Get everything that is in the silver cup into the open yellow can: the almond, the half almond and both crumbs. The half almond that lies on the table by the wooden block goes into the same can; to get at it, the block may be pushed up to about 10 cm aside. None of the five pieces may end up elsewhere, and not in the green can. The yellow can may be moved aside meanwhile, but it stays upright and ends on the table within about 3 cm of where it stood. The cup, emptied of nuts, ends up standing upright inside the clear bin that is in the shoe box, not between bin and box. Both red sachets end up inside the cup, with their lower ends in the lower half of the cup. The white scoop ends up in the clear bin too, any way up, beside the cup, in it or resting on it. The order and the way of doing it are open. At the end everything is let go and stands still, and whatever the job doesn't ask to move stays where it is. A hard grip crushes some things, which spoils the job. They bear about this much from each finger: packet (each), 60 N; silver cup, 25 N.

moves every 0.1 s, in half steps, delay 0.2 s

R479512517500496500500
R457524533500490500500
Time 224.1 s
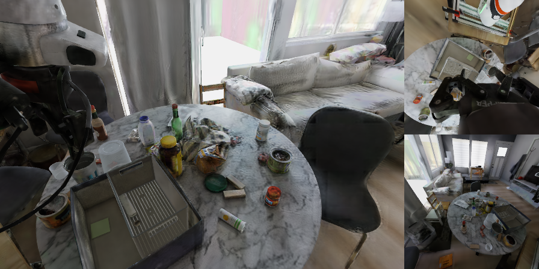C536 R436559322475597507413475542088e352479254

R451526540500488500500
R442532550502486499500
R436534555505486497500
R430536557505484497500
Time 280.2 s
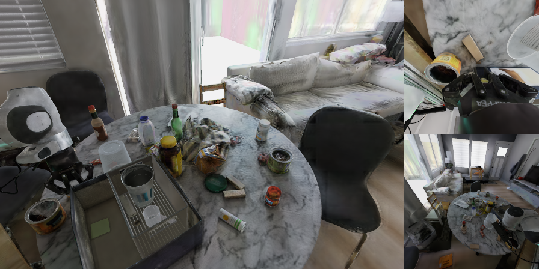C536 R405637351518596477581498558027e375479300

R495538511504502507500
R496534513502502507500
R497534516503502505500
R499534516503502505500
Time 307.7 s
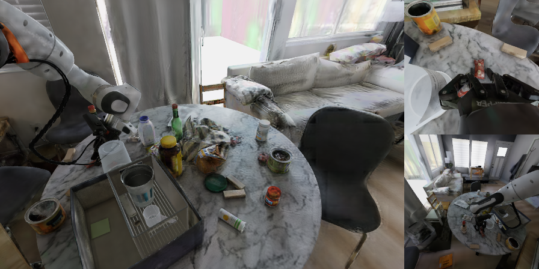C536 R389645401450576458436500577044e390516343

R495508494
R495508494
R495508494
R496500493
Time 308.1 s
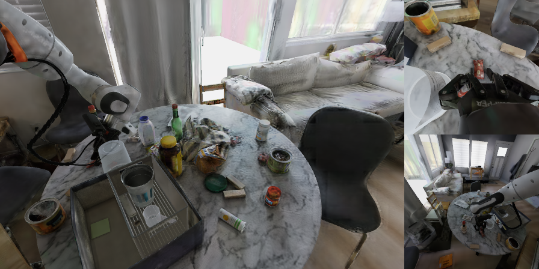C536 R389645401450576459437500578044e389515343

R496494493
R496494493500500500460
R496492493500500500460
R496492493500500500460
R496494493500500500467
R500486494501500498476
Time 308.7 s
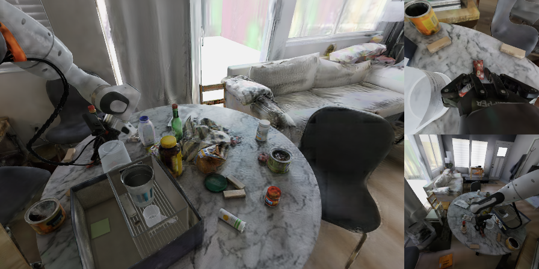C536 R388645401449576459437500578024e389515343

R501480496501500498477
R508454500501500498477
R515428506500500500477
R520388516504500493490
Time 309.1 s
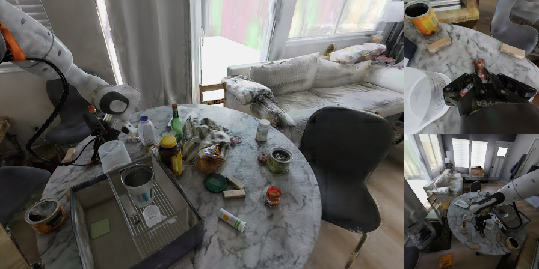C536 R388644401450576460437500578022e389514342

R525356522508500488490
R537336517511498482490
R545330503513498477490
R558338479514498475490
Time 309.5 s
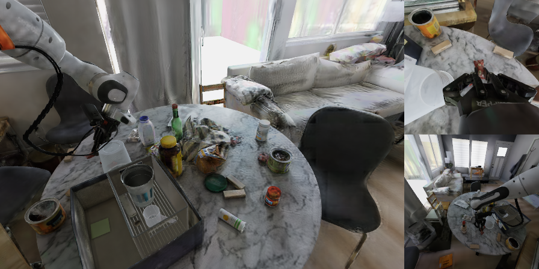C536 R392630407453581465438498579022e387507337

R568348459516498473490
R584364439517498471490e458402392
R596378426519498470490e456408385
R591404422518498472490
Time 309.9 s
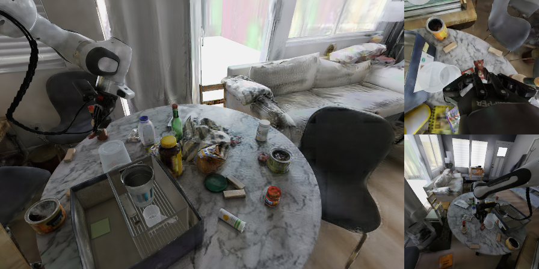C536 R401608407463589473438499579022e383495326

R581426421518496474490
R572442425515494475490
R546462440511492482490
R549468439511492482490
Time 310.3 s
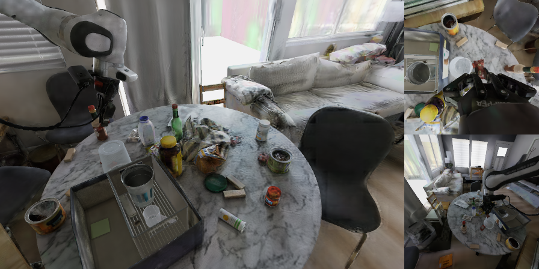C536 R415595399475595482440499580022e379485314

R556472435511492482490
R569472426514494479490
R555474439511494484490
R554478434511494484490
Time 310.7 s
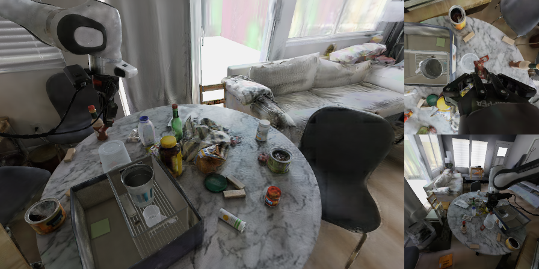C536 R423593392483598487439500580022e377481305

R555484431511494482490
R564490423514494479490
R548490435511494484490
R547496430511492484490
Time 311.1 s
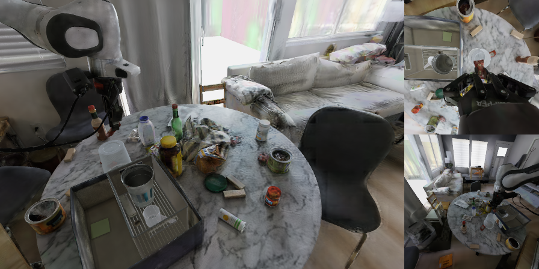C536 R432592385491599493440500580022e375478298

R550502429511492482490
R558508421512492481490
R542504435508494486490
R538512434508494486490
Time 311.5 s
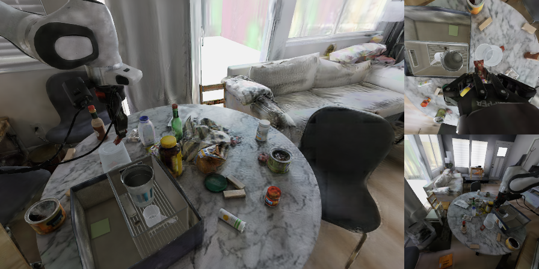C536 R439594376498600499440499580022e373477292

R538520434511492484490
R541528431511492484490
R532520439508492486490
R526520447506494487490
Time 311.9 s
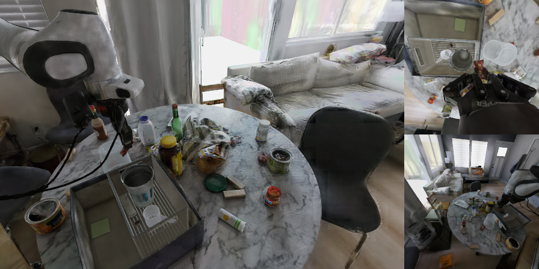C536 R445599368504600505440499580022e372476288

R518518459505492489490
R514518465505492491490
R513516468502492492490
R515512471502494492490
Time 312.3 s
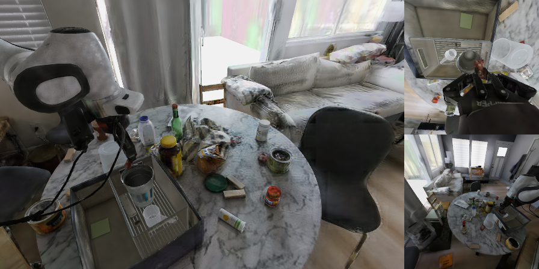C536 R448604362509599508440499580022e372476286

R515508475502494492490
R515506477502494494490
R516504480500492494490
R516504482500492494490
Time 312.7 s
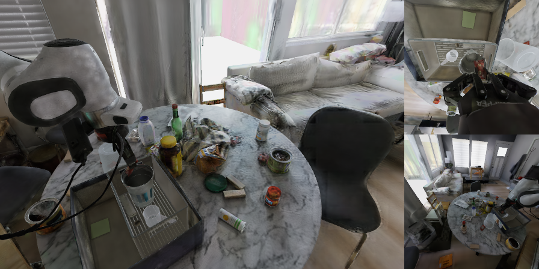C536 R448607359511599510440498580022e372476286

R516506482500492494490
R515502485499494496490
R514500487499494496490
R515496492499494498490
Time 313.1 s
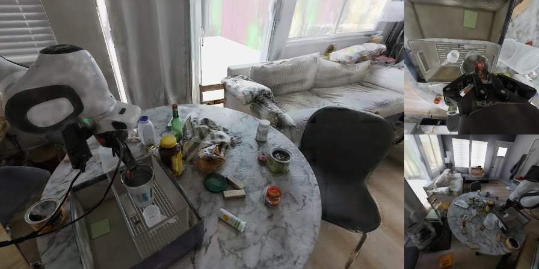C536 R449609357512599511440498580022e372476285

R515496492497494497490
R514494494497494497490
R514494494497494497490
R514494494499494498490
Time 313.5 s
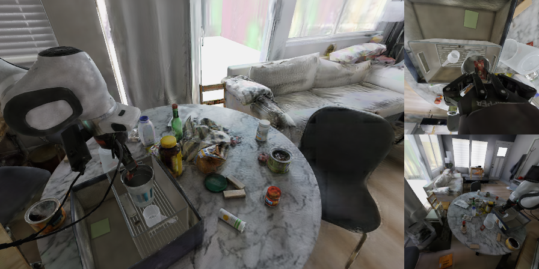C536 R449609357512599511439499580022e373476285

R511494497
R508494500
R505494504
R503496503
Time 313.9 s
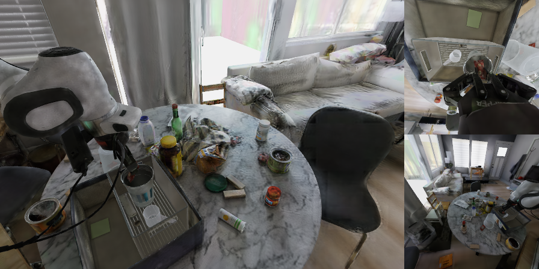C536 R450609356513599511437500578022e373476285

hold
hold
hold
hold
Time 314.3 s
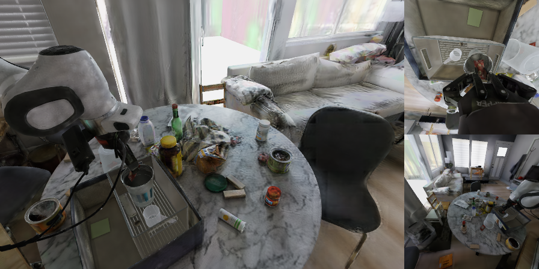C536 R451608356514598511437500578022e373476286

R500520500
R500540500
R502560501
R503576503
R501578504
R500574506
R498554508
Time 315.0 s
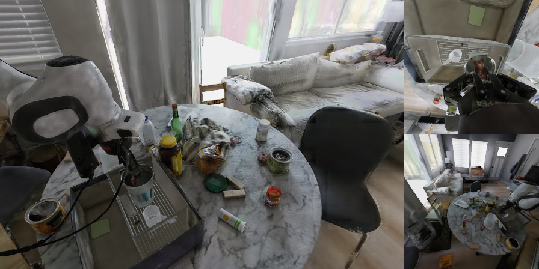C536 R452616356513599510437500578022e376477291

R498534508
R497516510502502501517
R497506510502502501517
R495474509502502501517
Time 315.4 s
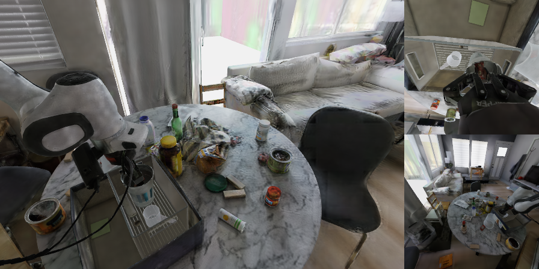C536 R452622355513599510437501577022e379479296

R491446508502502501510
R465414513502508501500
R435388515501516502500
R401384526501530502500
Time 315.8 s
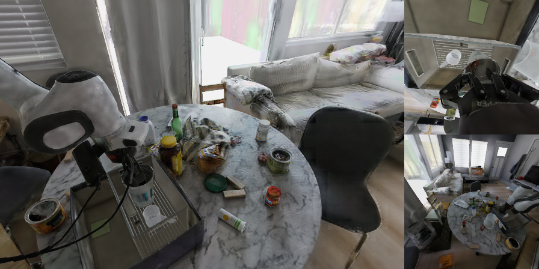C536 R452618357514598510437501577039e377478293

R374388534501538502500
R372412532502540499500
R381436524501540496500
R395454518502540494500
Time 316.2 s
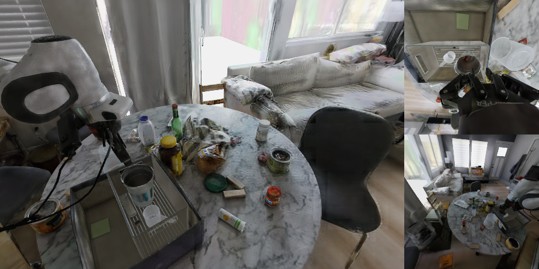C536 R439601365515598509449499586039e368475282

R428474504499530496500
R433482508500530492505
R432486514501532488505
R426486518502534486500
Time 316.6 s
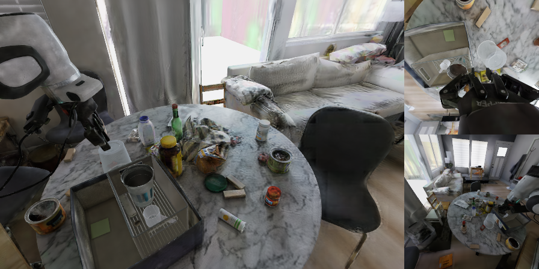C536 R427595370519598509462499593040e360475277

R422494525503536484500
R426500527502540480500
R439506524501538482500
R446518530500538479500
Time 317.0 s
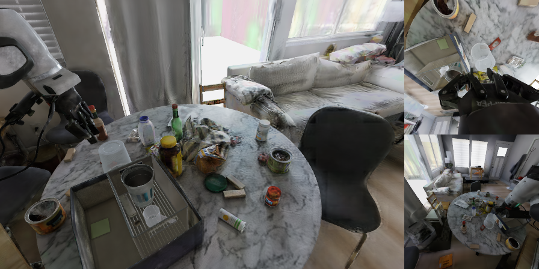C536 R415594377526596507477499597044e357475277

R452530538500540479500
R459534542499536481500
R463550550497538480500
R467560555497538480500
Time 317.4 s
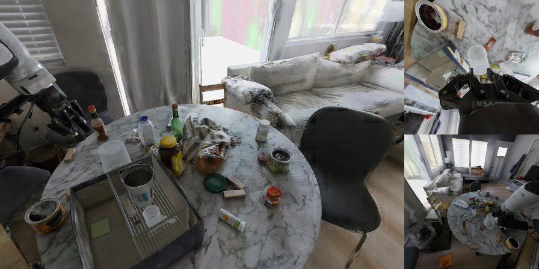C536 R405596382538593503494499600044e355475282

R474562555497536482500
R475572559496536484500
R478580560496538484500
R481580559496536484500
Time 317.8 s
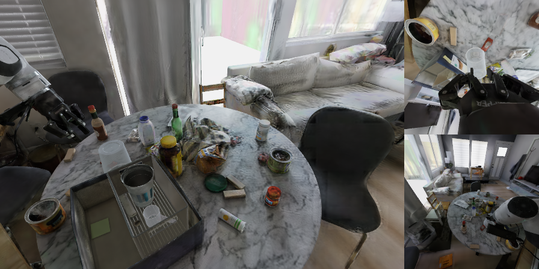C536 R400603388547588495510500600044e361477295

R481590559496534484500
R481594559496534484500
R482596555494534484500
R487578544496526486500
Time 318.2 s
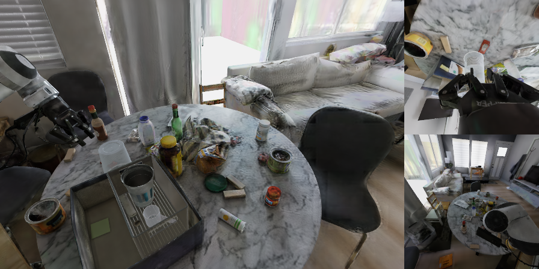C536 R398614395553583486526500597044e371483311

R493570540497522489500
R497560532496518491500
R500552529496516491500
R499544525498514491500
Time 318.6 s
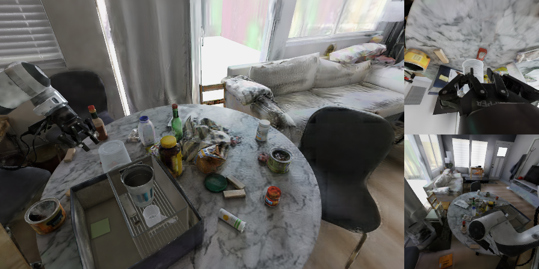C536 R396624400555580478536501593044e377492325

R498538520498512491500
R497532516498510493500
R498528514498508493500
R498524514500506494500e485526529
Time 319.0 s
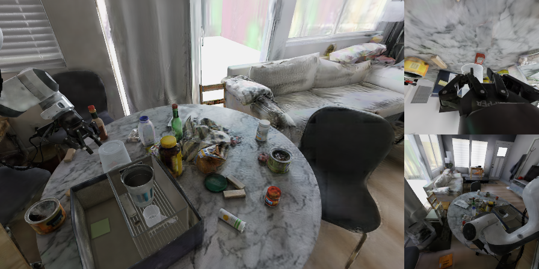C536 R397630402556579474541501591044e379497332

R499522512500506494500e483524529
R495522511500506494500
R491518508499506496500
R493514504499506498500
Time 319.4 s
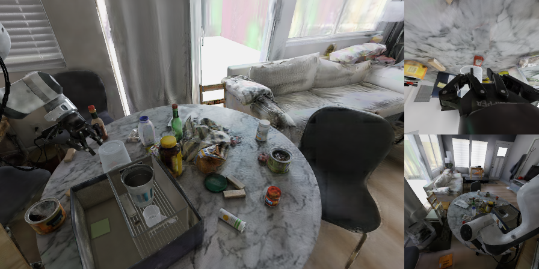C536 R397633404557578473543501590044e378500335

R494510500499506498500
R494506498499506498500
R492504498
R492504498
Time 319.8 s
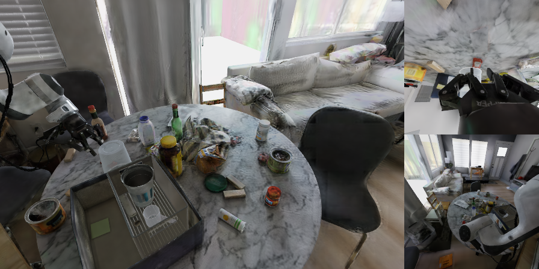C536 R397634405557577472543501590044e378502337

R492504498
R493504496
R497502497
hold
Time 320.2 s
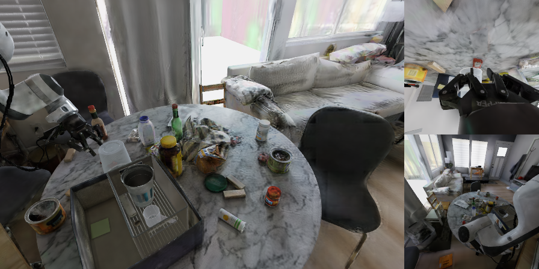C536 R396634405557577471545500589044e377502337

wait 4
R512514493
R526528489
R524528488
R528534489
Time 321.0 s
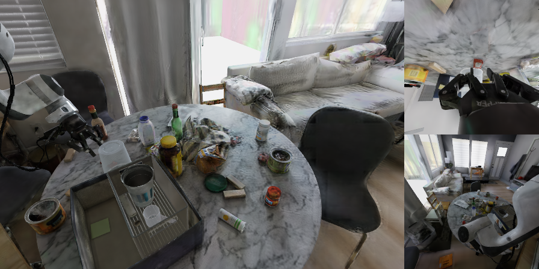C536 R397635404557576469546501589044e378503338

R524536495504496501500
R526536497506494502500e501504504
R521530500506494502500e498502501
R518526497504494501500
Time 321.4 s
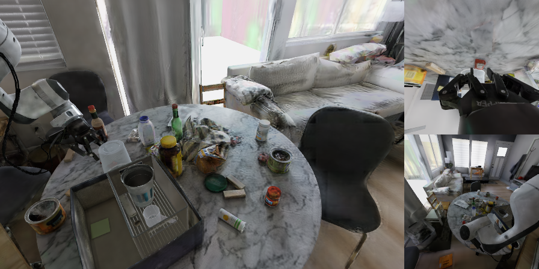C536 R401639402557576468548502588044e378505339

R512520495504494501500
R510520495504492501500
R507516496504492501500
R505516497504492499500
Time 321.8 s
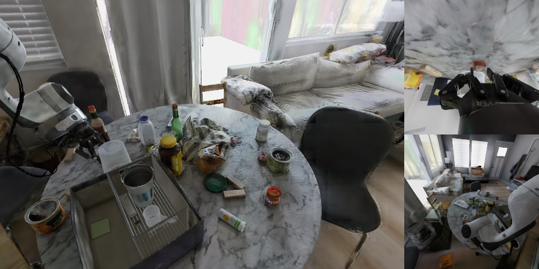C536 R403642402556576468548502588044e378506340

R502516499504492499500e487496501
R502518501504494499500e484498504
R500520500504494501500
R497516497504496501500
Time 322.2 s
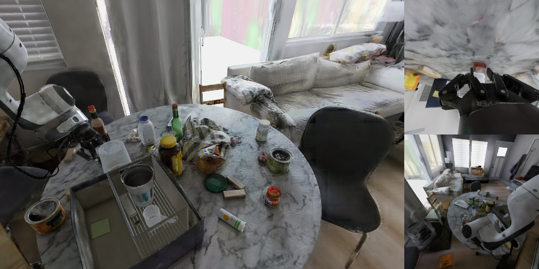C536 R405644401557576469547501588044e378506340

R497514497
R497510497
R496508499
R496508499
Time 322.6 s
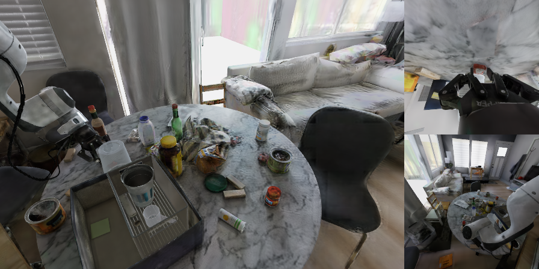C536 R405645401558575469547501589044e377507341

R496508499
R496508499
R497508497
R497500497
R495494494
R495492494503496503460
R495492494501496502460
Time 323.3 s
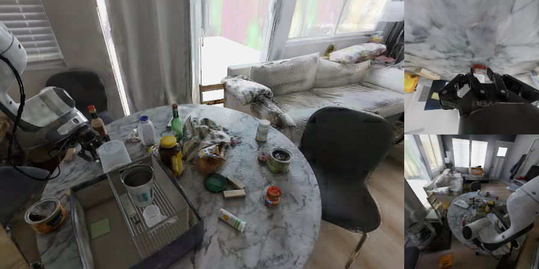C536 R405645402558576469547500588044e377507341

R498492493501496502460
R498494493501496502467
R498486493501496502476e484482489
R495478494501498502479e481478486
